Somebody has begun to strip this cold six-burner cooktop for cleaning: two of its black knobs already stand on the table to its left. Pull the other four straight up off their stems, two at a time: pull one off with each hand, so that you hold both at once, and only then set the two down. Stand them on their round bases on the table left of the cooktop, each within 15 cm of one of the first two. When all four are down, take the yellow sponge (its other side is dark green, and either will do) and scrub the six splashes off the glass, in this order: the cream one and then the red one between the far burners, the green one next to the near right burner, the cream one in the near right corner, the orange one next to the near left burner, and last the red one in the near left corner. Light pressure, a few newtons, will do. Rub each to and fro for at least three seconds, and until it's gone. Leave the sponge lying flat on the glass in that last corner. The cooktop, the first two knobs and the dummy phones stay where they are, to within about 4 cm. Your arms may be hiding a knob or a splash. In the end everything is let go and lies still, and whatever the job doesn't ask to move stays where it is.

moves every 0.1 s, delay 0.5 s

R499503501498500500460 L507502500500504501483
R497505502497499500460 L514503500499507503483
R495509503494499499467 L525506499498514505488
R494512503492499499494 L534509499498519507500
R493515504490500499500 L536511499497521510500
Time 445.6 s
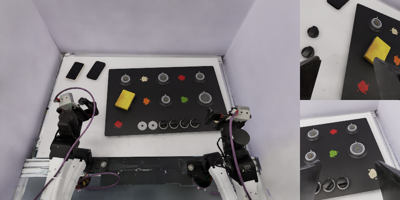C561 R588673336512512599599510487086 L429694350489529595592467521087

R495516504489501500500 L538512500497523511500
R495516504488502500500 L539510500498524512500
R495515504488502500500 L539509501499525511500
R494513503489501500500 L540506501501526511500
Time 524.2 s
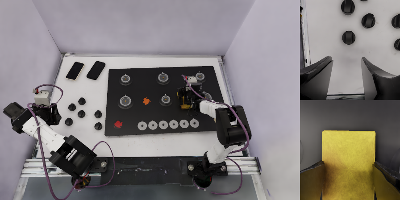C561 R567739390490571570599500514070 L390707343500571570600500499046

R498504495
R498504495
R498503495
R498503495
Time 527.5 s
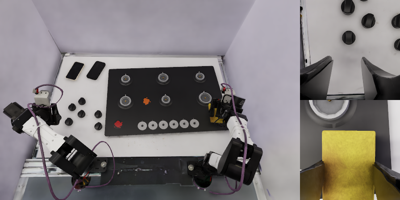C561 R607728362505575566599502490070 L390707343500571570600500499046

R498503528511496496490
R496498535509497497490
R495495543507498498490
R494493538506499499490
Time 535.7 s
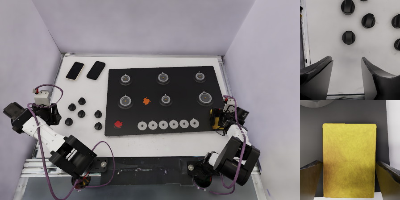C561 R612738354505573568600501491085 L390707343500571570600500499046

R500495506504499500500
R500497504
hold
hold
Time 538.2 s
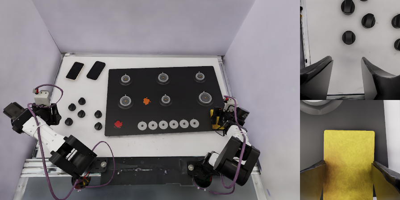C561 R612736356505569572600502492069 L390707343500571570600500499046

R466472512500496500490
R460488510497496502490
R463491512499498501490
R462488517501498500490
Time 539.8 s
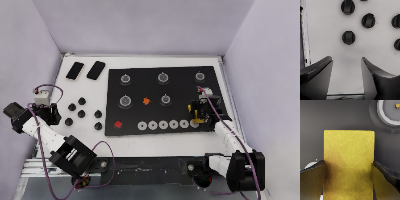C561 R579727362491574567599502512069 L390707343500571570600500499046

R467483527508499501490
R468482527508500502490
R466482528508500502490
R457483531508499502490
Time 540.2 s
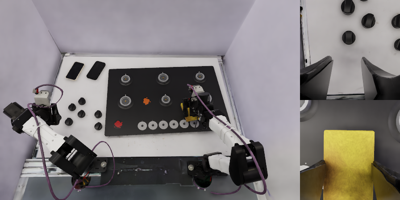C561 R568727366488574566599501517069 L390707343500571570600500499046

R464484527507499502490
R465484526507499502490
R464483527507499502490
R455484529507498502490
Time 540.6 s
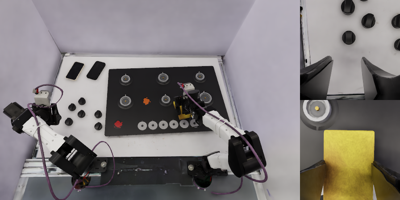C561 R558727369485574566598500522069 L390707343500571570600500499046

R462485524507498502490
R463486523506499503490
R463486524506499503490
R455485528506498503490
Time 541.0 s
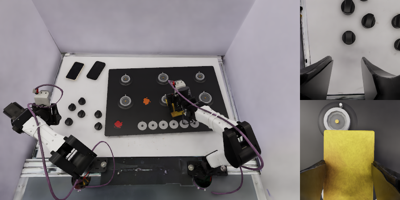C561 R548727373482574565596500526069 L390707343500571570600500499046

R462487522506498502490
R463488520505498502490
R462489521505499502490
R454488525505498502490
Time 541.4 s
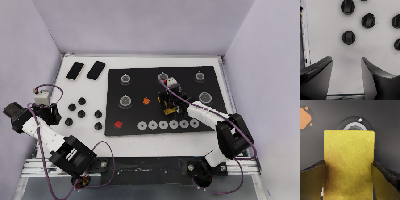C561 R538727377479573565595500531069 L390707343500571570600500499046

R463490519504498501490
R465497516503498501490
R469502515503499501490
R466505517503498501490
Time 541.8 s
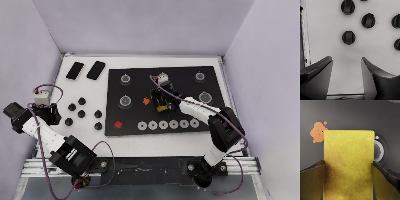C561 R526726382475572564593500536069 L390707343500571570600500499046

R470504515503499501490
R479504513504500502490
R486503513505501502490
R490503513505502503490
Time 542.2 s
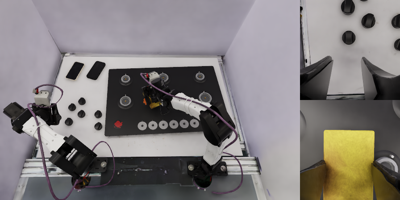C561 R516725385472571564592500540069 L390707343500571570600500499046

R490505512505502503490
R491505511505502503490
R492505509505502502490
R493507508505502502490
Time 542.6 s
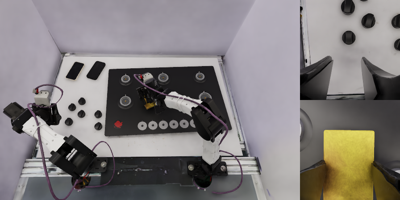C561 R509731387471573562590500543069 L390707343500571570600500499046

R494510506504501501490
R495511506503501501490
R495508506503501501490
R495504506503502501490
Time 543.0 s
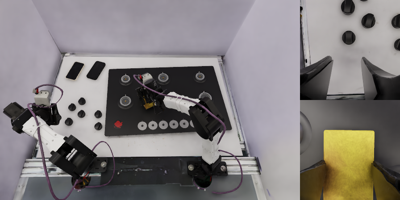C561 R507733388470572562590500543069 L390707343500571570600500499046

R495501506504501501490
R496501505503501501490
R496501505503501501490
R496502505503501501490
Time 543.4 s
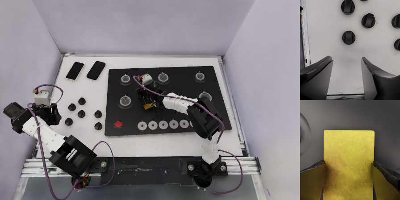C561 R507735389470572563590500543069 L390707343500571570600500499046

R497502504503501501490
R498501503
hold
hold
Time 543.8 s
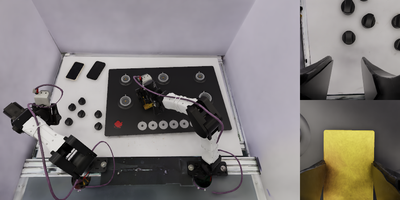C561 R507735389470571563590500543069 L390707343500571570600500499046

hold
hold
hold
hold
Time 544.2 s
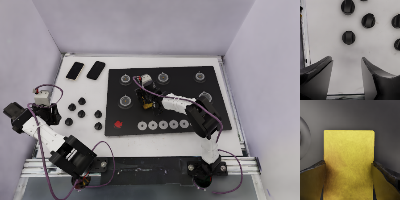C561 R506736390469570565590500543069 L390707343500571570600500499046

R504510495497500497490
R508519490494500495490
R507516505495501496490
R506511520497501497490
R505507534498502497490
R505507531498501497490
R510511504496500496490
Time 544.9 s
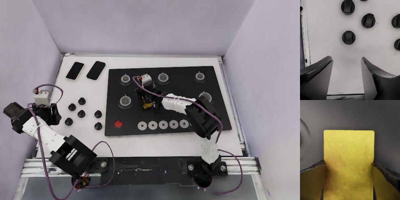C561 R506736390470569566591500542069 L390707343500571570600500499046

R512515476493498494490
R511517456492496494490
R513516456491496493490
R512519447489496492490
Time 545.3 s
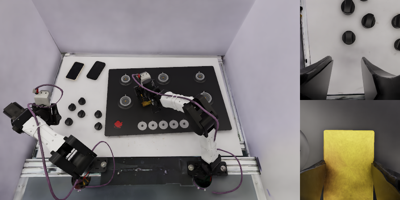C561 R504736394470568567591500541069 L390707343500571570600500499046

R511522444488496492490
R512524436487496492490
R513525442487496492490
R512522470489498492490
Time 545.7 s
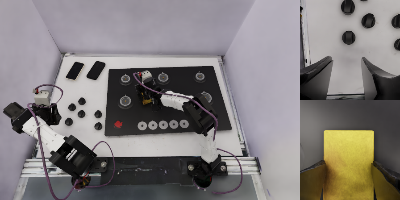C561 R505736396470567568592500540069 L390707343500571570600500499046

R513519499491499493490
R513515519492500494490
R510514519493499494490
R511512527494500495490
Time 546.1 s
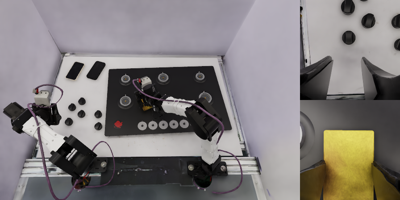C561 R505736387469567567591500541070 L390707343500571570600500499046

R511510529495499494490
R509507536496499495490
R509507530497499495490
R510510500495498494490
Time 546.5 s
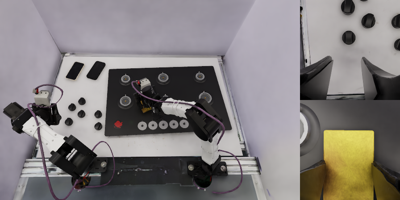C561 R504736386469568567591501542070 L390707343500571570600500499046

R509513472493496494490
R509516454492495493490
R511516453491495493490
R510519446489495492490
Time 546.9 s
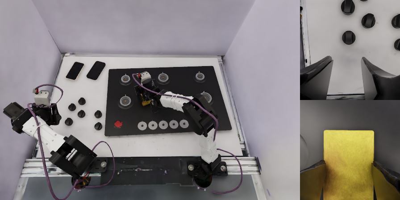C561 R504736397471567568592501539070 L390707343500571570600500499046

R510522444489496493490
R513524438488496492490
R513525443487496492490
R512521472489497492490
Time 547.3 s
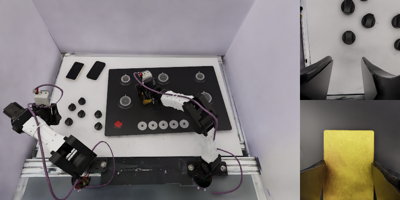C561 R506736396471567568592500539070 L390707343500571570600500499046

R513518500491499493490
R513515519492500494490
R510513520493500494490
R511512527494500494490
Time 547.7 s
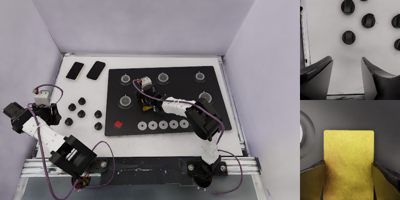C561 R505736387469567568591500541070 L390707343500571570600500499046

R511510529495499494490
R509507535497499495490
R509507529497499495490
R510510501495497494490
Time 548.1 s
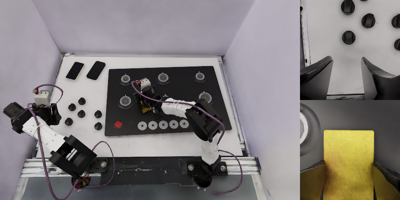C561 R504736384469568566591501542070 L390707343500571570600500499046

R509513474493496494490
R509516455492495494490
R511516454491495493490
R510519446489495492490
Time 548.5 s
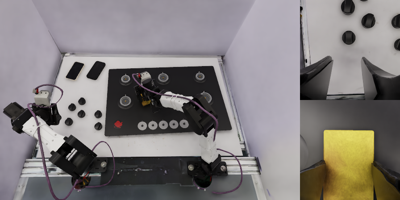C561 R504736395471567568592501539070 L390707343500571570600500499046

R510522444489496492490
R513524439488496492490
R513524443487496492490
R513522466488497492490
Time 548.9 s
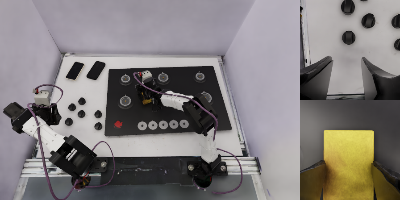C561 R506736396471567569592500539070 L390707343500571570600500499046

R513521487490498492490
R514519497490499493490
R512517502491499493490
R511516504492499494490
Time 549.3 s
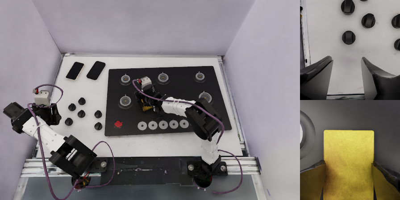C561 R505736385469567567591500541070 L390707343500571570600500499046

R512516505493499494490
R512516504493499494490
R512515504493499494490
R512514505494499494490
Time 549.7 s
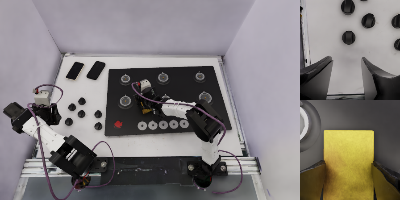C561 R504737383469568566591500542070 L390707343500571570600500499046

R512514505494498493490
R512514503494498493490
R511513501494498493490
R512514498494498494490
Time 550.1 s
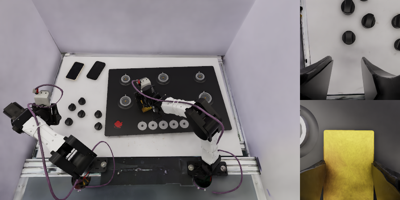C561 R504737385469569566591501542070 L390707343500571570600500499046

R511513497494498494490
R511513496494498494490
R511513497494498494490
R511513496494499494490
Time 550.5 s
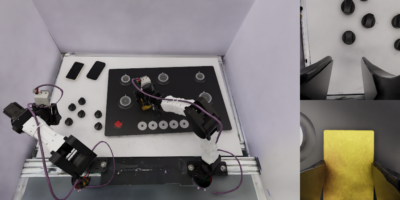C561 R504737388469569566591501541070 L390707343500571570600500499046

R511513495495499494490
R510513494495500495490
R509512493496500495490
R509511494496501496490
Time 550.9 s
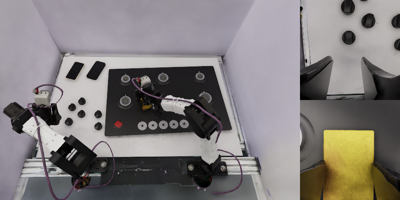C561 R504737388469569566591501542070 L390707343500571570600500499046

R508511494496501496490
R508511494496501496490
R506493495498501497490
R505475496499501498490
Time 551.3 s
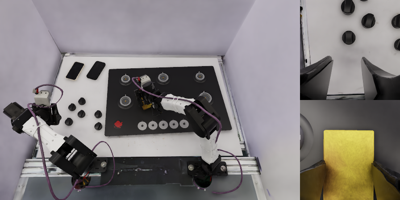C561 R504737389469570564590500543070 L390707343500571570600500499046

R503454497500501499490
R499433498502501501490
R487431490505499503490
R472430485508498506490
R464434485511497509490
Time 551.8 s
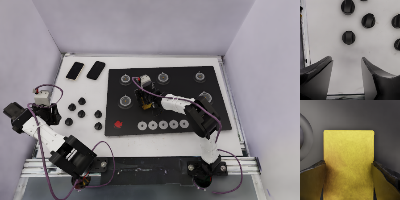C561 R505737389469571564590500543070 L390707343500571570600500499046

R454443480512496511490
R451450478512497513490
R450453478512498514490
R448455478511499514490
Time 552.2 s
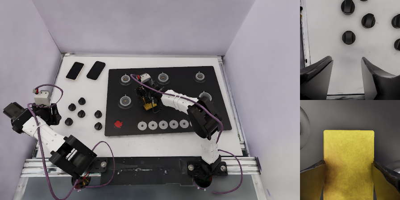C561 R508732386476578557590497543070 L390707343500571570600500499046

R447457477511499515490
R447459478510499515490
R446462478510499515490
R445465478509500515490
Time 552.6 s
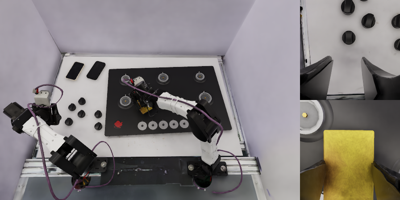C561 R500730378474579555587494549070 L390707343500571570600500499046

R445470478508500514490
R445474476507500514490
R446476475506499513490
R448476475506500513490
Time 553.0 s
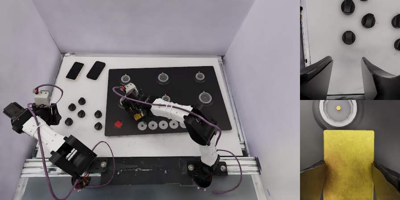C561 R490729368471578555584493554070 L390707343500571570600500499046

R455486480505500513490
R463497484505501512490
R471499491504502512490
R476506496504503511490
